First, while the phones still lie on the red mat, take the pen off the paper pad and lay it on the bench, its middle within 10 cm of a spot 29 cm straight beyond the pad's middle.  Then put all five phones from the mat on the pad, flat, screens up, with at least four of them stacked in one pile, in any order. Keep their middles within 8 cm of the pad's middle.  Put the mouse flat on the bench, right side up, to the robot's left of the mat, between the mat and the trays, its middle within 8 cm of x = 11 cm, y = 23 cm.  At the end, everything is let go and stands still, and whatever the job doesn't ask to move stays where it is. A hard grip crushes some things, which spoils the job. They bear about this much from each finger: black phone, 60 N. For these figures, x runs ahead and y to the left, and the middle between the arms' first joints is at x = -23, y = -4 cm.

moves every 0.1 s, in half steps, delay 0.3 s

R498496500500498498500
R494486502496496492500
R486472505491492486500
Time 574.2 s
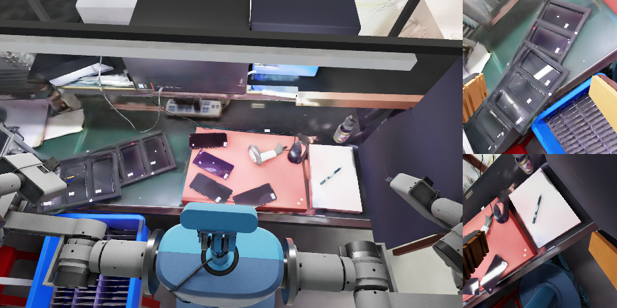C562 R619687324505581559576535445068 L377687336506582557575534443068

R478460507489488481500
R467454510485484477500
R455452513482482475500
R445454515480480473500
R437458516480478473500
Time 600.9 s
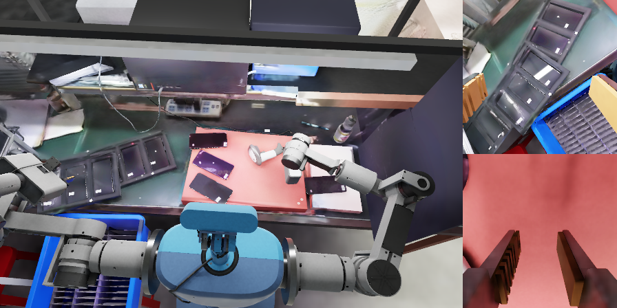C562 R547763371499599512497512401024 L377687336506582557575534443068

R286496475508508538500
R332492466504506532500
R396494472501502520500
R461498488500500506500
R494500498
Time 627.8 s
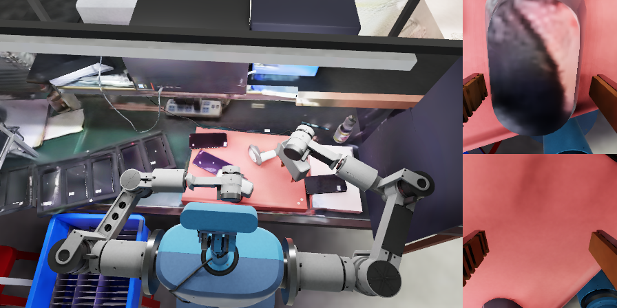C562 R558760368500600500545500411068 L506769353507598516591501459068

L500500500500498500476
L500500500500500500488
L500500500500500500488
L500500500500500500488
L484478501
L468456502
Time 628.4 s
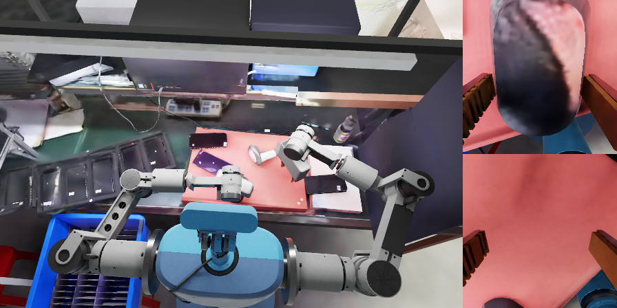C562 R558760368500600500545500411068 L506769353507598517591501459057

L454452505
L446456505
L466476504
L490494503
hold
hold
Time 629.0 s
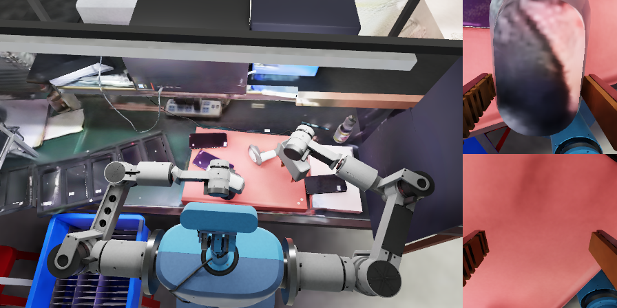C562 R558760368500600500545500411068 L495759354507598517592501460057

hold
L486500505500498502490
L453502515500492504490
L407506526501484510490
L370510532501478514490
L347514527501476516490
L337514518501474518490
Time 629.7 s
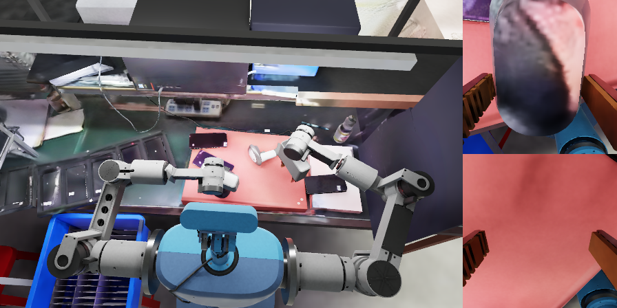C562 R558760368500600500545500411068 L489759356504598517593503463057

L338514508501474518490
L358512500503478516490
L389510495503482512490
L434506494500490508490
L474502498
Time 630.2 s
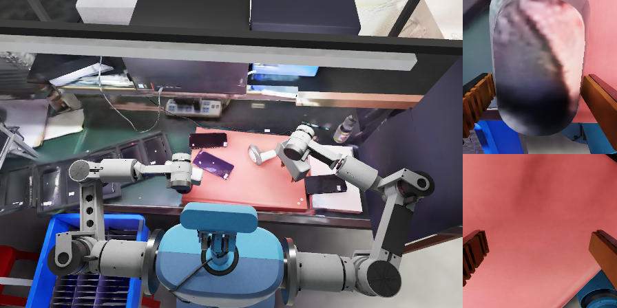C562 R558760368500600500545500411068 L446763360483597517597519487057

L494500500
hold
hold
hold
L498512500502496494490
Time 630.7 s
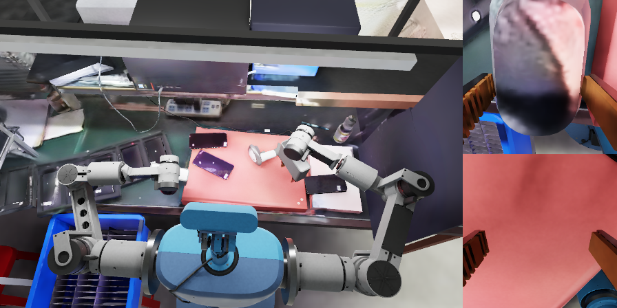C562 R558760368500600500545500411068 L437764360479596516597522491057

L492542502503488484490
L486570501503480476490
L482580493504476474490
L481570489505478476490
L485546489501486484490
L494518494500494494490
hold
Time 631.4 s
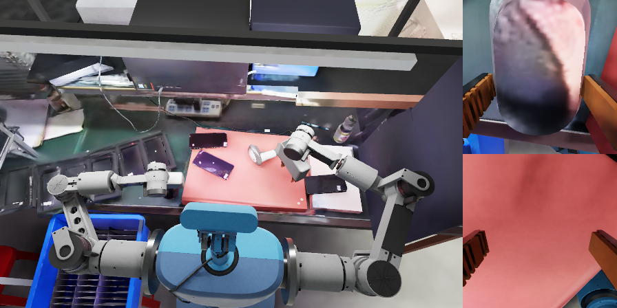C562 R558760368500600500545500411068 L434780359496598518600503508057

hold
hold
hold
L500500500500500500514
L500500500500500500512
L500500500500500500505
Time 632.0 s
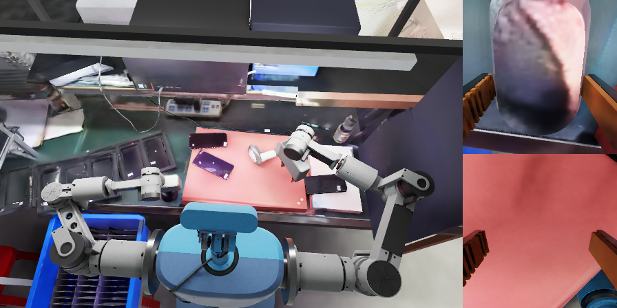C562 R558760368500600500545500411068 L433782358498598517599500511057

hold
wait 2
L500464502
L502428502
L509416510
L515418515
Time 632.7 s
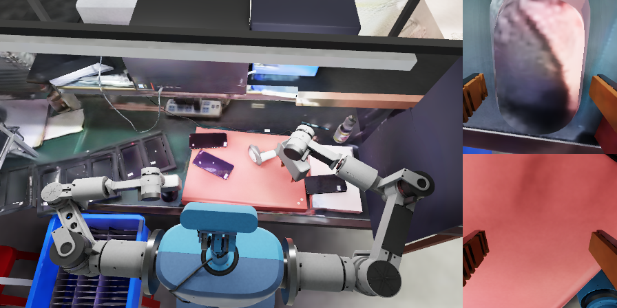C562 R558760368500600500545500411068 L433779358498598518599500511068

L517418517
L519418515
L511452509
L502488504
L500500500
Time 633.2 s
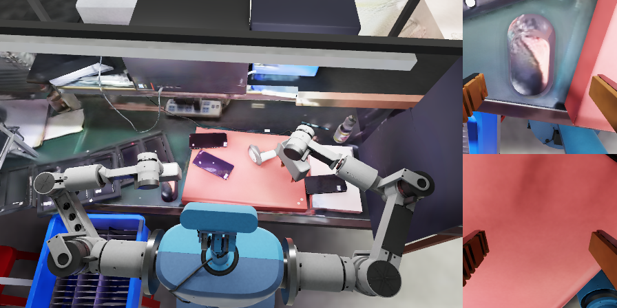C562 R558760368500600500545500411068 L437757361498598518599500511068

hold
L504500502
L511500511500502498500
L521498523500506498500
L534498534498510498500
L545500543498512498500
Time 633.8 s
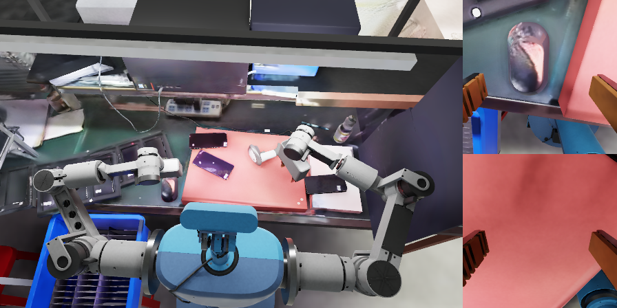C562 R558760368500600500545500411068 L438756362498598518599500510068

L553502549500514498500
L559502553500516498500
L565506556500518498500
L569510556500520498500
L571514554500520498500
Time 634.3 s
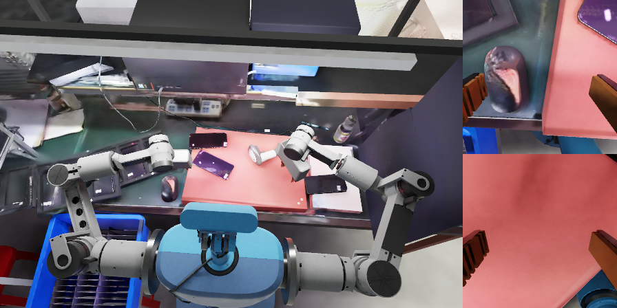C562 R558760368500600500545500411068 L450755374502599517600498498068

L573516550500520498500
L571520546502520500500
L568524540502520500500
L566526532502520500500
L560526527502518502500
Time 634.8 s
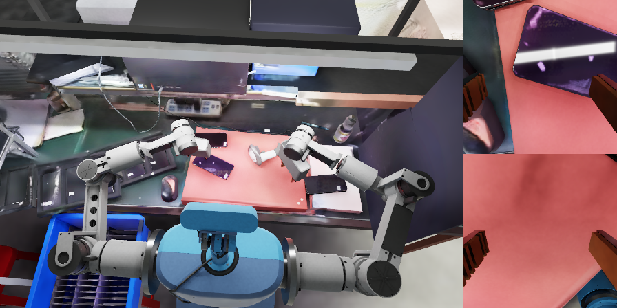C562 R558760368500600500545500411068 L468759389507598517598497478068

L553526521502518502500
L547524513502516502500
L541522508502514502500
L532520506500512502500
L524516503500510502500
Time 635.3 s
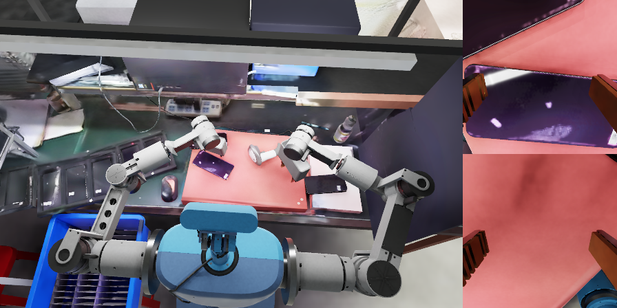C562 R558760368500600500545500411068 L483766396508598517592499462068

L518512499502508500500
L510508499
L504502500
hold
hold
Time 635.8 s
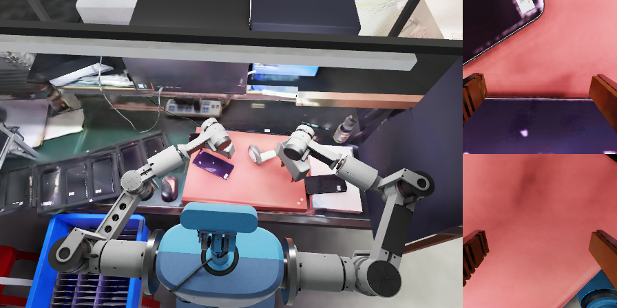C562 R558760368500600500545500411068 L489769396509598518589500454068

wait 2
L500512500500500500495
L502524500500500500495
L502522500
L502514500
L500508500
L491504490498492502500
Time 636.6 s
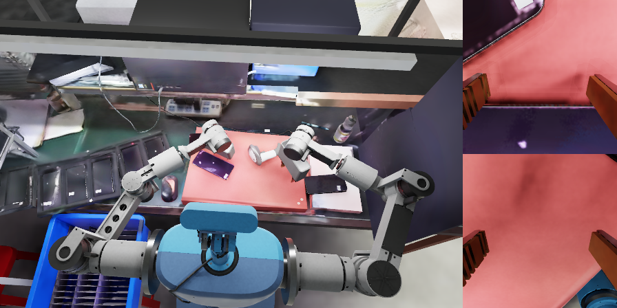C562 R558760368500600500545500411068 L489773396509598518589500454064

L483500483496486502500
L481500479496484502500
L487500487498490500500
L489500485498490500500
L485500479496482502500
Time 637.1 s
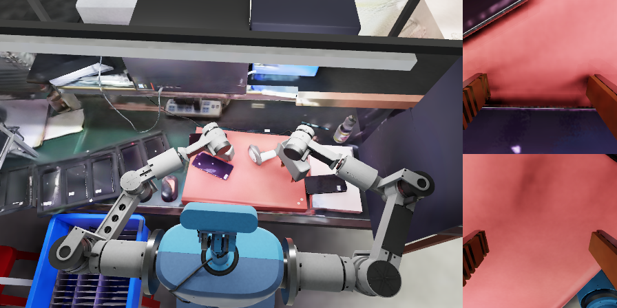C562 R558760368500600500545500411068 L487774393507598517592500462064

L483500477496480502500
L489500487498488500500
L489500485498488500500
L489500479496480500500
L486500475494480502500
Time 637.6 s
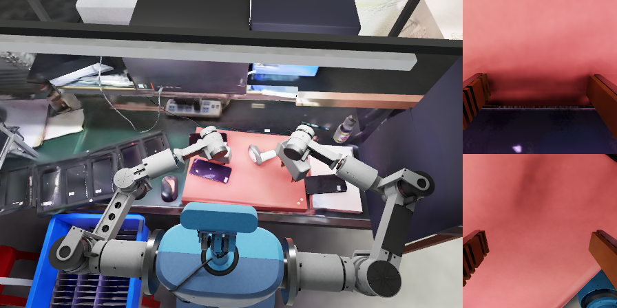C562 R558760368500600500545500411068 L484774389504599515596500474064

L491500485496488500500
L493500482498488500500
L491500477496482500500
L488500473496480500500
L493500482498488500500
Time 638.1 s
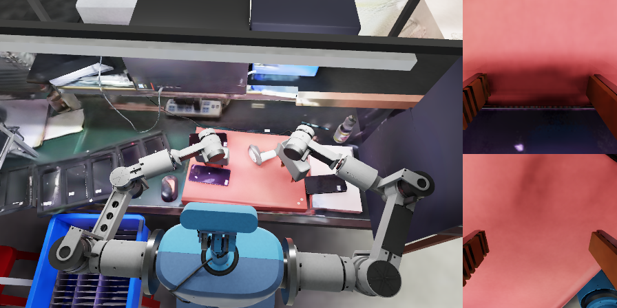C562 R558760368500600500545500411068 L481774384502599512599500489064

L495500482496490500500
L497500476496486500500
L494500472496484500500
L495500478496488500500
L499500478496492500500
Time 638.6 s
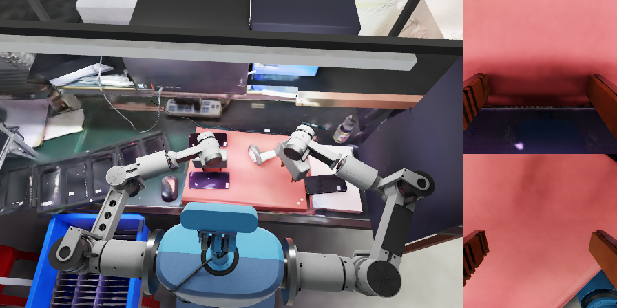C562 R558760368500600500545500411068 L479774378500600509600500504064

L500500472496492500500
L500500470496494498500
L499500478496494498500
L501500478496496500500
L504500474496500500500
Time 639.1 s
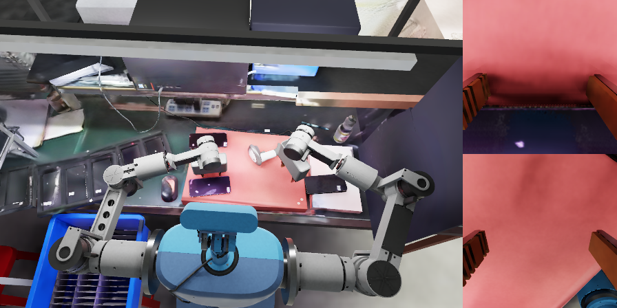C562 R558760368500600500545500411068 L479774371500600505599500513064

L504502472494502498500
L503502478
L501486490
L502470496
L464452498
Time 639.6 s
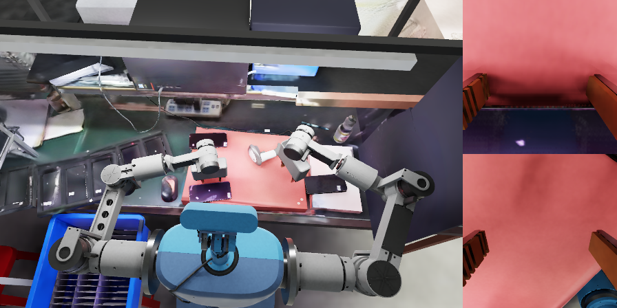C562 R558760368500600500545500411068 L479775365500600501599500514064

L426442500
L410438503
L412438501
L412438501
L412438499
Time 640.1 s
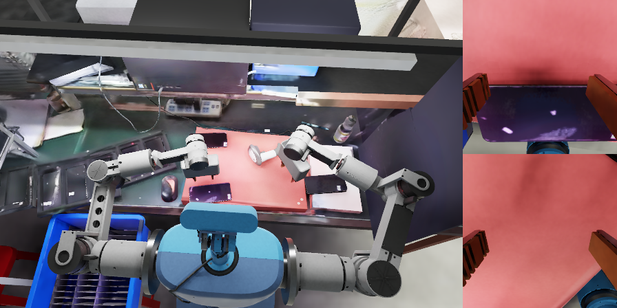C562 R558760368500600500545500411068 L467762364500600501599500514064

L412438499
L412440499
L412440501
L412438501
L450464499
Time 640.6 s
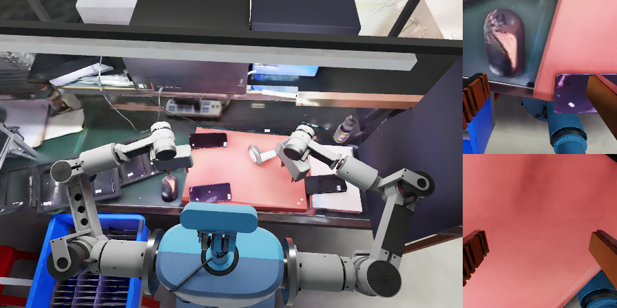C562 R558760368500600500545500411068 L444746364500600501599500514064

L488490499
hold
hold
hold
R486502503500500502500
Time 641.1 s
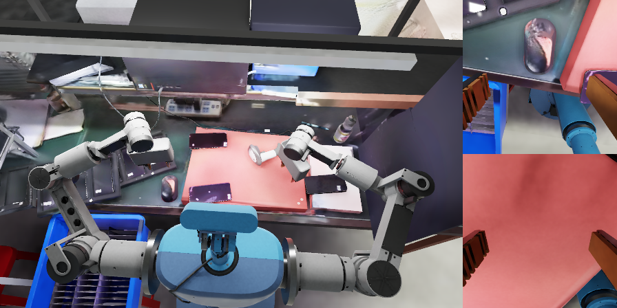C562 R558760368500600500545500411068 L432738364500600501599500514064

R446510505500504508500
R394518506501508518500
R348526503500508526500
R311530493498512530500
R282528477494514534500
R269520460490514539500
R270512443486516539500
